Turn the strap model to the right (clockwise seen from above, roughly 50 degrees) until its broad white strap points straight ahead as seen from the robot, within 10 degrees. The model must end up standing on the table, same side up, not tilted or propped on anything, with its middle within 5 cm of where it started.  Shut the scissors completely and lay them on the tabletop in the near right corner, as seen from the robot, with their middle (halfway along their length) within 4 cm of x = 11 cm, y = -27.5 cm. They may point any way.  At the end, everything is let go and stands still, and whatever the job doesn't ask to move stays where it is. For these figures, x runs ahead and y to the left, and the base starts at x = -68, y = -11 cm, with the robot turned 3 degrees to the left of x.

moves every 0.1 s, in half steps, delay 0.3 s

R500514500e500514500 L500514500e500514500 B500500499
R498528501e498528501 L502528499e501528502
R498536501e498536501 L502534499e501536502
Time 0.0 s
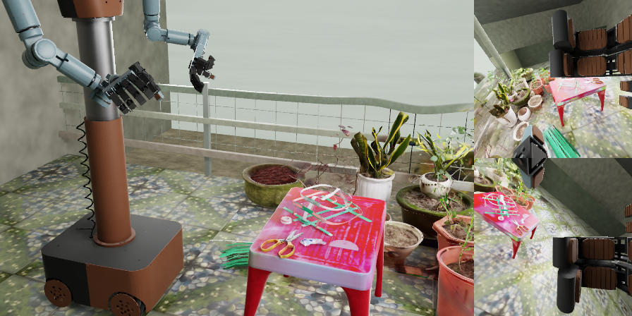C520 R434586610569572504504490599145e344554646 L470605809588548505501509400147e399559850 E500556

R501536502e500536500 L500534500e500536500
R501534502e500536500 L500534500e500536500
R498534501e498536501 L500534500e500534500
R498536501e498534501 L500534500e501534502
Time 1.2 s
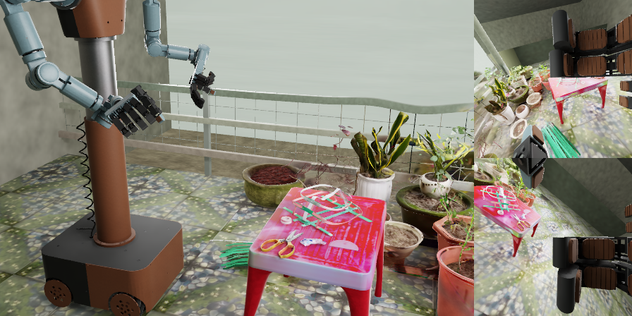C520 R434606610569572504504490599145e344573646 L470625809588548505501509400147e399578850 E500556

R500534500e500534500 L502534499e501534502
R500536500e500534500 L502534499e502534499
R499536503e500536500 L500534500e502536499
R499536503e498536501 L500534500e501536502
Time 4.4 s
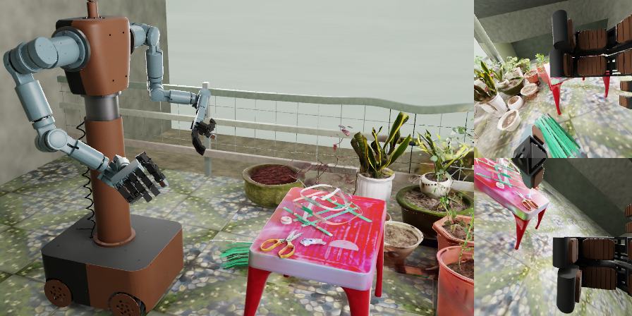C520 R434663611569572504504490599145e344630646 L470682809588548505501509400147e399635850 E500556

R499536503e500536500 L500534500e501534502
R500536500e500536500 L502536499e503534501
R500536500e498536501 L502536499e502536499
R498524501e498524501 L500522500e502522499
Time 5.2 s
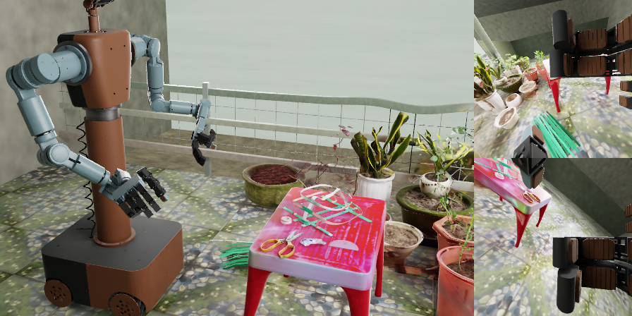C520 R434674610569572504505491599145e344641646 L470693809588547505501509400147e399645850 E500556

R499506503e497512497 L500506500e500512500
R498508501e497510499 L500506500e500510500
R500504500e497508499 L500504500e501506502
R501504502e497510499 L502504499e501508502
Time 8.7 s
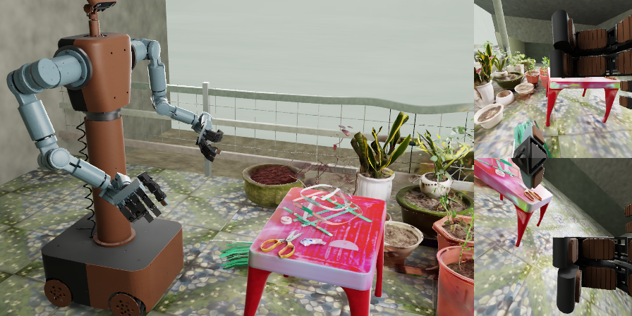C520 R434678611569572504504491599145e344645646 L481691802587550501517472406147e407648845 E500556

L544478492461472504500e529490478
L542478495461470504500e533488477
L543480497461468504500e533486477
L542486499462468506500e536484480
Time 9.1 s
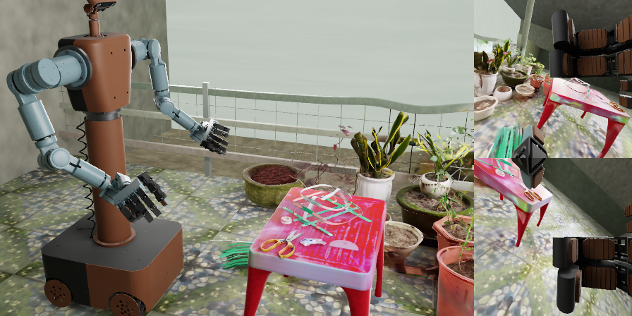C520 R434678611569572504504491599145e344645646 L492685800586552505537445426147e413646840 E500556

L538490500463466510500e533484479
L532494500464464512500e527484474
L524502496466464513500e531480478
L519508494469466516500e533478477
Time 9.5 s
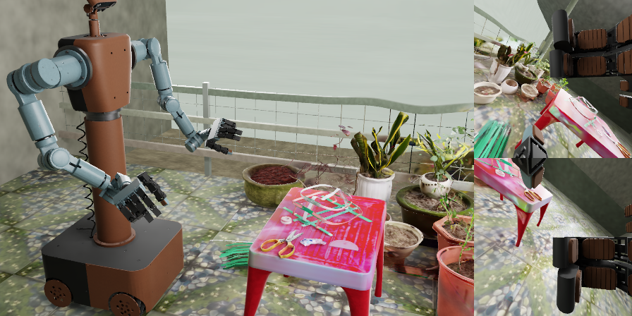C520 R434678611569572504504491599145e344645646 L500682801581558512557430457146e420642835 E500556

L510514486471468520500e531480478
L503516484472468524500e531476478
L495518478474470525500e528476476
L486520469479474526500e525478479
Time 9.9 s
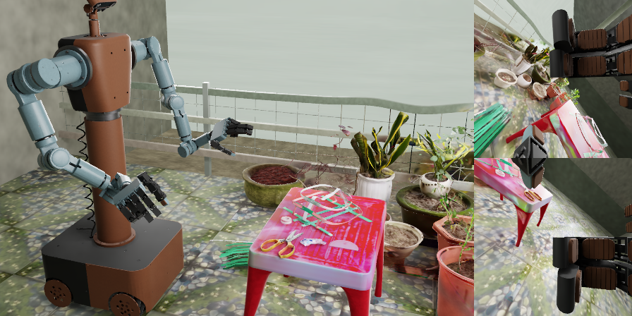C520 R434678611569572504504491599145e344645646 L504684800570569517571431487146e426638830 E500556

L476520464480476529500e525476479
L468518458483480531500e525474479
L464516453484486530500e521476481
L459512450487488531500e519476481
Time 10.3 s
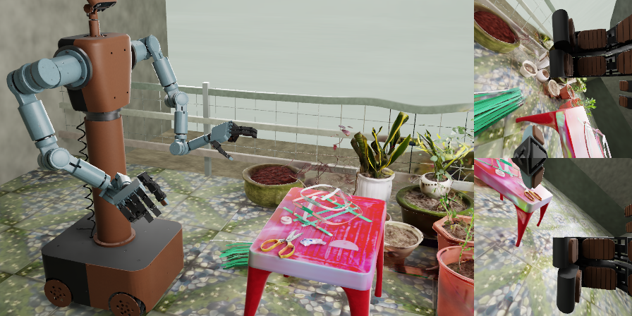C520 R434678611569572504504491599145e344645646 L499689794547586518585450517146e432632825 E500556

L452508448491492530500e520476483
L449502447490496528500e516478484
L447498448492496528500e514480485
L449496451493500525500e512480486
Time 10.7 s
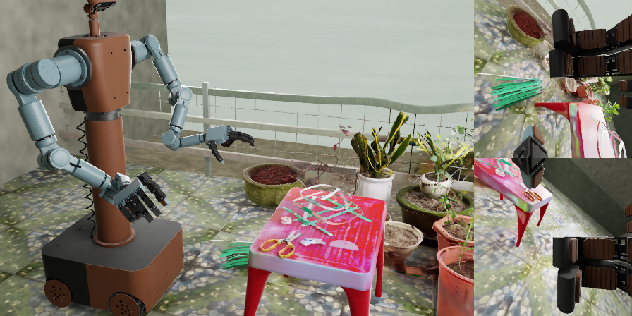C520 R434678611569572504504491599145e344645646 L489691783524596514592473528146e437627821 E500556

L450494455495502523500e513480488
L456490460497502522500e512482490
L459488465495504518500e510484493
L464488472498504513500e508488493
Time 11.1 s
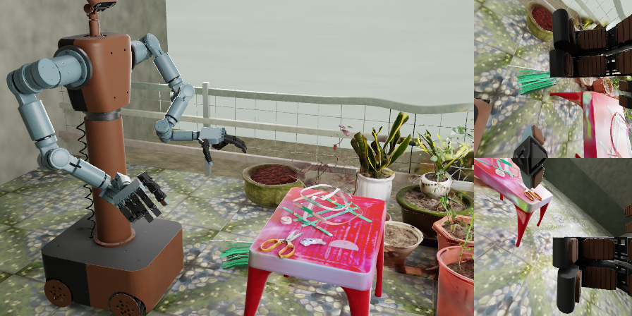C520 R434678611569572504504491599145e343645646 L479690775507599511595490529146e439623818 E500556

L470492478499504511500e504490494
L480494483499504509500e505492496
L491496490e504496499
L497498497e502500499
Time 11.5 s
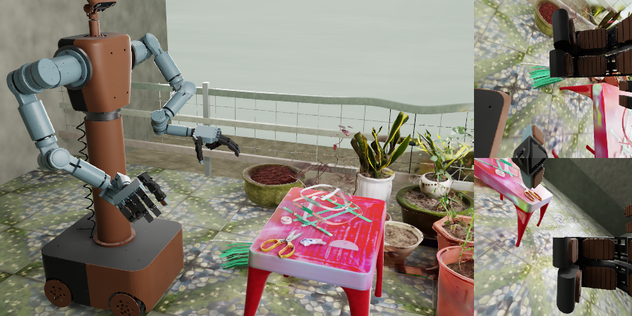C520 R434678611569572504504491599145e343645646 L471688768495600509596502527146e441621817 E500556

hold
hold
hold
hold
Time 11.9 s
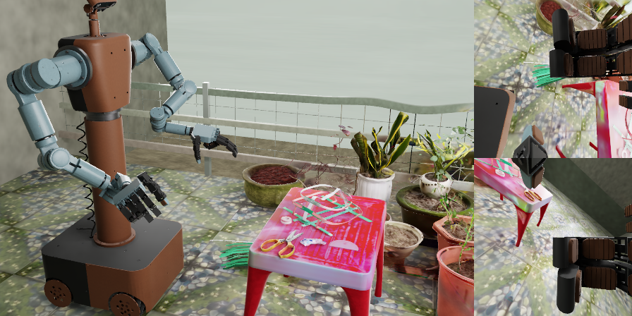C520 R434678611569572504504491599145e344645646 L470687767494599509597504526146e442620816 E500556

B505501498
B510501497
B515502496
B518503495
B519503495
B519503495
B519503495
B519504495
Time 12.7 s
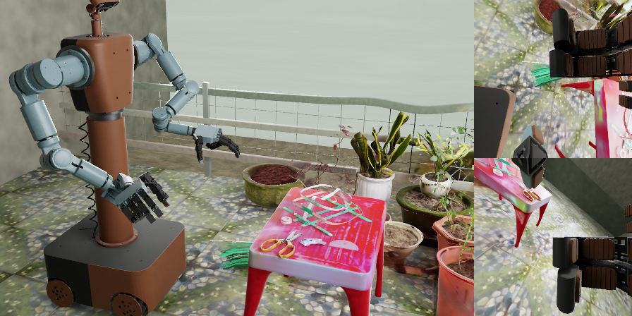C520 R437678609569572503505491599145e347645645 L474687765494599509597504525146e446620815 E500556

B518504495
B518504495
B518503495
B519503495
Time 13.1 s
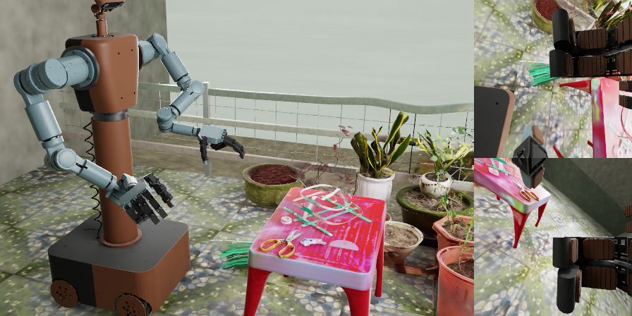C520 R441678607569572503506491599145e351645644 L479687763494599509597504524146e451620813 E500556

B519503495
B519504495
B519504495
B519504495
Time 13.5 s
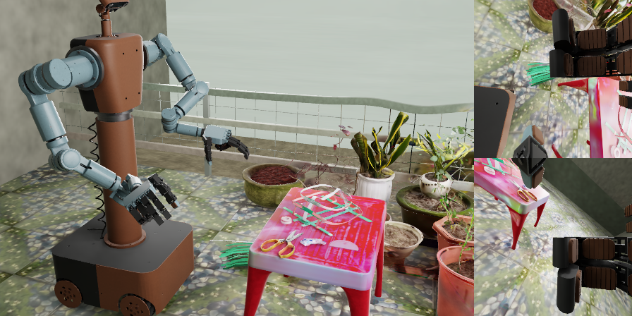C520 R444678606569572502507491599145e355645644 L485687761494599509597504523146e457620811 E500556

B519504495
B519503495
B518503495
B518503495
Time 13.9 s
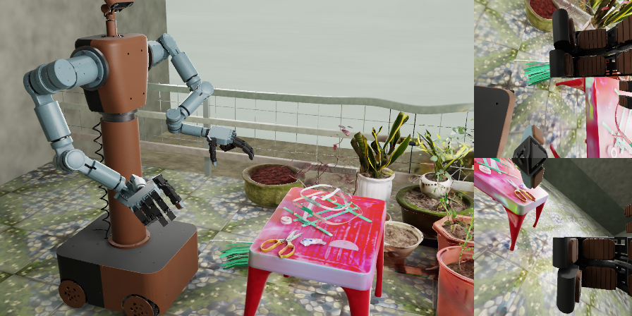C520 R448678604569572501508491599145e359645643 L490687759494599509597504522146e463620809 E500556

B518504495
B519504495
B519504495
B519503495
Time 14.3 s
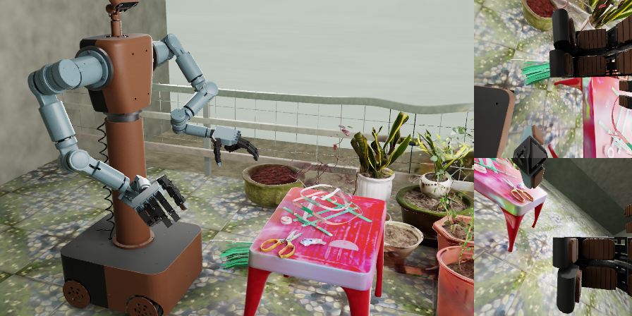C520 R452678602569572501509491599145e363645642 L495687757494599509598504521146e468620807 E500556

B519503495
B518503495
B518504495
B518504495
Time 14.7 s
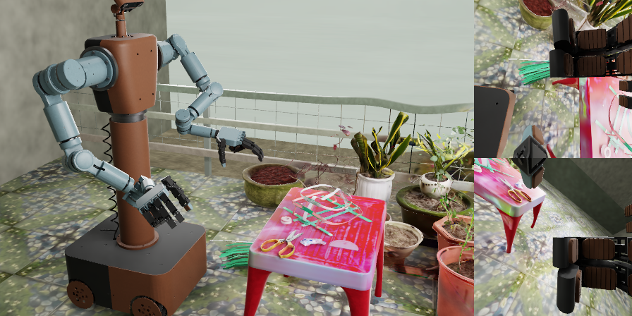C520 R455678600569572500510491599145e367645641 L500687755494599509598504520146e474620806 E500556

B519504495
B519503495
B519503495
B519503495
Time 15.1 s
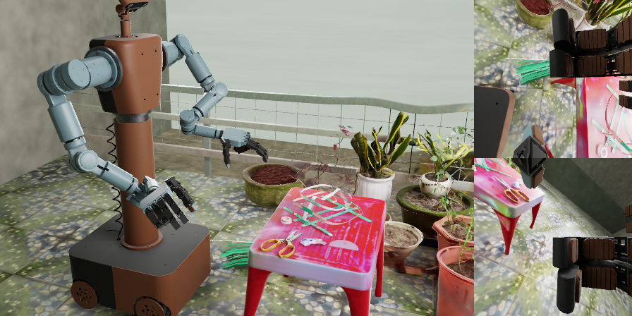C520 R459678598569572499511491599145e371645640 L506687752494599509598504519146e480620803 E500556

B519504495
B519504495
B519504495
B518504495
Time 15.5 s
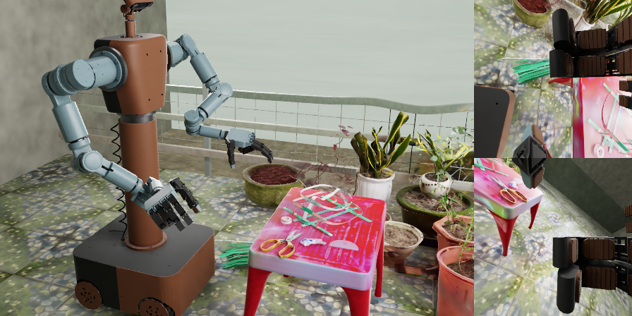C520 R462678597569572499512491599145e375645639 L510687750494599509598504518146e485620801 E500556

B518503495
B518503495
B519503495
B519504495
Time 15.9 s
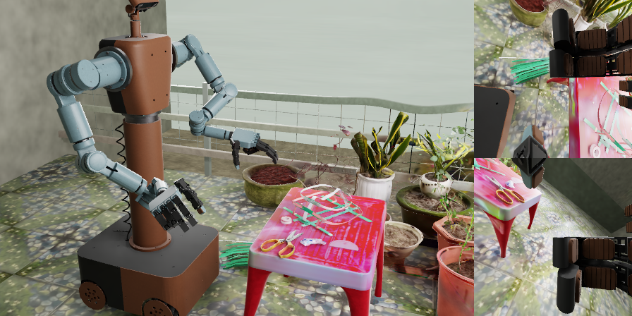C520 R466678595569572498513491599145e379645638 L515687748494599509598504517146e491620799 E500556

B519504495
B519504495
B518504495
B518503495
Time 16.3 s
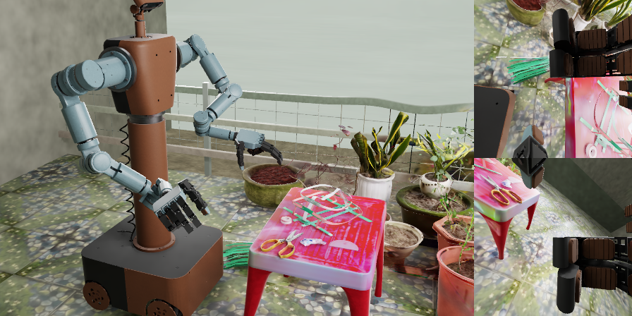C520 R470678593569572497514491599145e383645637 L521687745494599509599504516146e497620797 E500556

B518503495
B519503495
B519504495
B519504495
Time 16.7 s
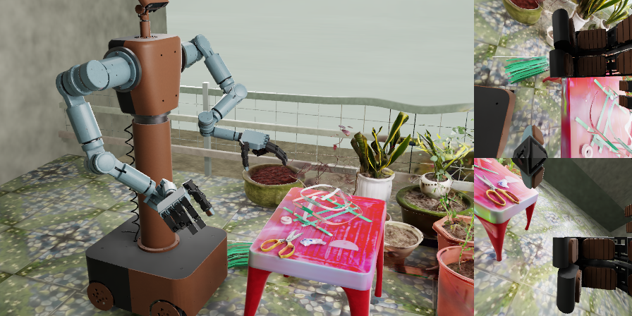C520 R473678591569572497515491598145e387645636 L525687743494599509599504516146e502620795 E500556

B519504495
B519503495
B518503495
B518503495
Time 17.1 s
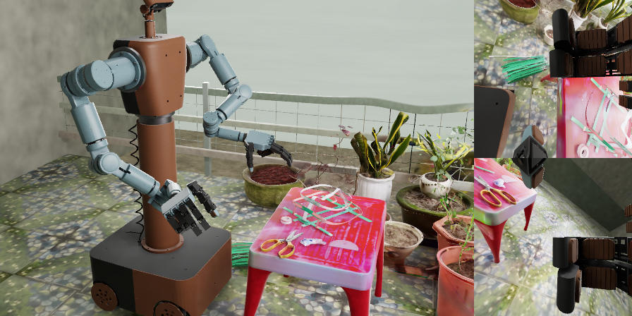C520 R477678589569572496516491598145e391645635 L530687740495599509599504515146e507620793 E500556

B518504495
B519504495
B519504495
B519504495
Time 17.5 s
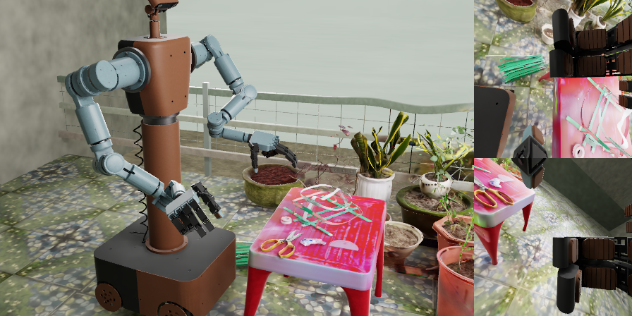C520 R481678587569572495517491598145e395645633 L536687738495599509599504513146e513620790 E500556

B519503495
B518503495
B518503495
B518503495
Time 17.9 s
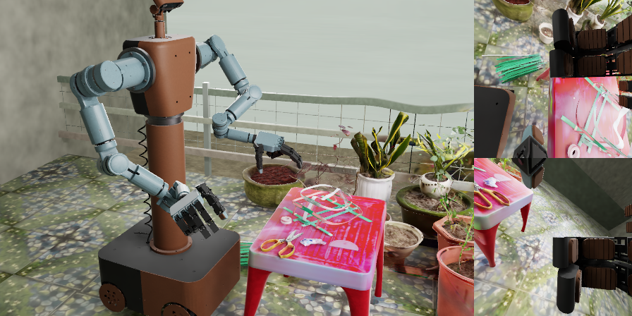C520 R484678585569572495517491598145e398645632 L540687735495599509599504513146e518620788 E500556

B519504495
B519504495
B519504495
B519503495
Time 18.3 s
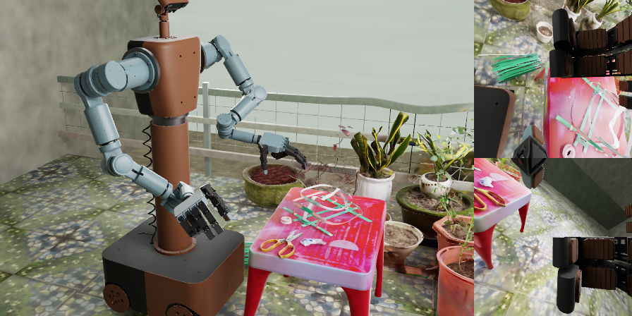C520 R487678583569572494518491598145e402645631 L545687733495599510599504512146e524620786 E500556

B519503495
B518503495
B518503495
B518503495
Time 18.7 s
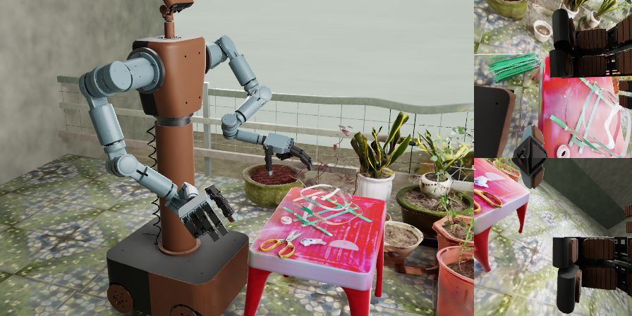C520 R491678581569572493519491598145e406645630 L550687730495599510599504511146e529620783 E500556

B519503495
B519503495
B519503495
B519503495
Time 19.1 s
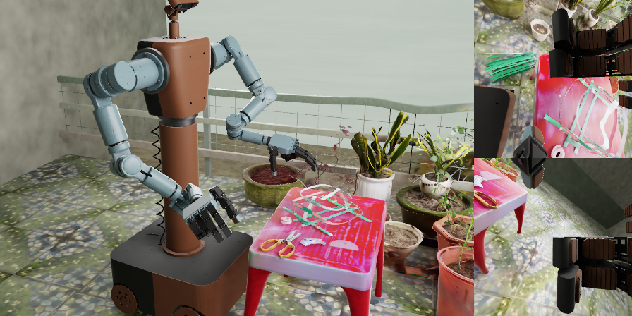C520 R494678579569572493520491597145e410645629 L555687727495599510599504510146e534620781 E500556

B519503495
B519503495
B519503495
B518503495
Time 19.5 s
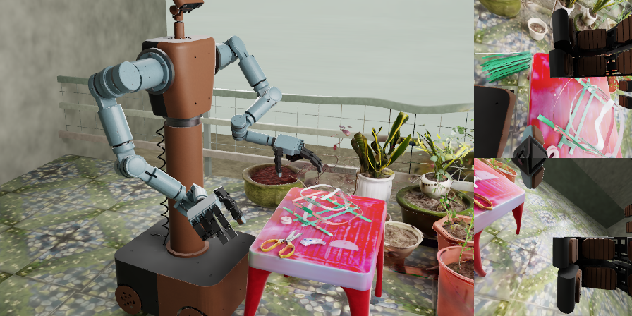C520 R497678577569572492521491597145e414645627 L560687725495599510600504509146e540620778 E500556

B518503495
B518502495
B519502495
B519502495
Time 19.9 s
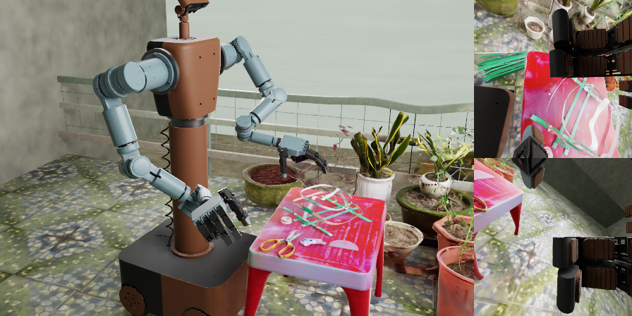C520 R501678575569572491522491597145e418645626 L565687722495599510600504508146e545620776 E500556

B519502495
B519502495
B519502495
B519502495
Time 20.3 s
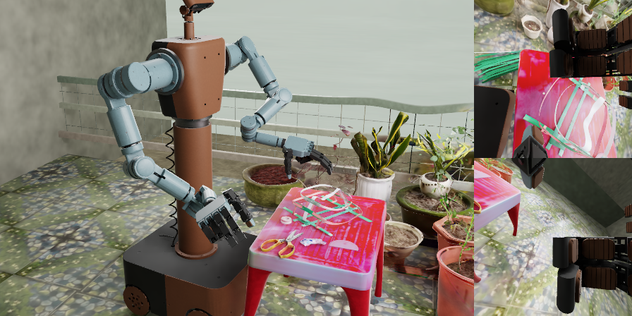C520 R505678572569572491523491597145e422645625 L570687719495599510600504507146e551620773 E500556

B519502495
B519502495
B519502495
B519502495
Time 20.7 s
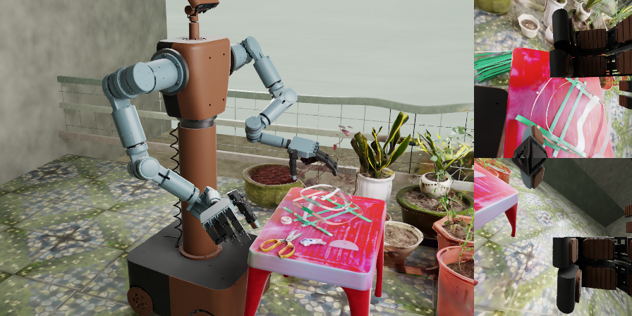C520 R508678570569572490524491597145e426645623 L575687716495599510600504506146e557620770 E500556

B519502495
B519502495
B514501497
B509500498
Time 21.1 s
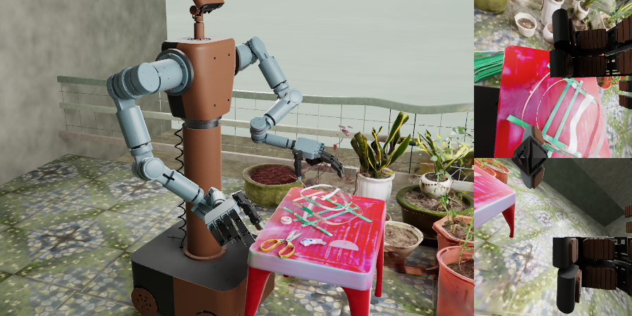C520 R511678568568572489525491596145e430645622 L579687713496599510600504505146e561620768 E500556

hold
hold
hold
hold
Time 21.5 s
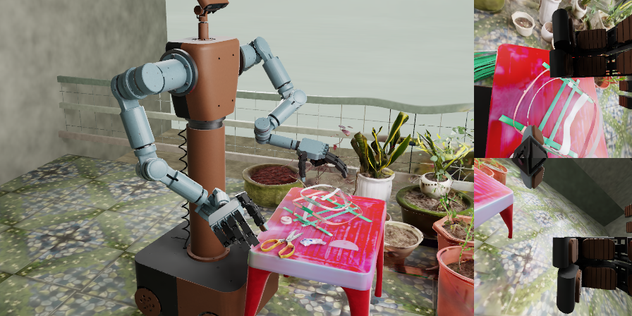C520 R513678566568572489525491596145e432645621 L582687712496599510600504504146e564620766 E500556

R505504513499494505500 L497506499500500500460
R508506525496488509500 L497510499500500500460
R510510536495482512500 L496516500498500501460
R513514541495478515500 L494522501498502501460
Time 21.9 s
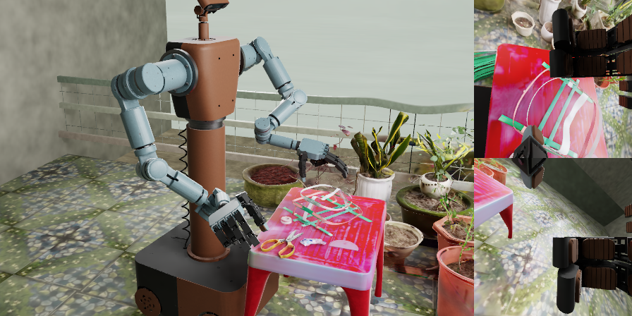C520 R513678567567573489524492597145e431645620 L582687711496599510600504504110e564620766 E500556

R515518549496472516500 L493526504501502502460
R515522558495470519500 L495528503500500500460
R516528563493468523500 L494530501500500500491
R519532568491466524500 L494532501
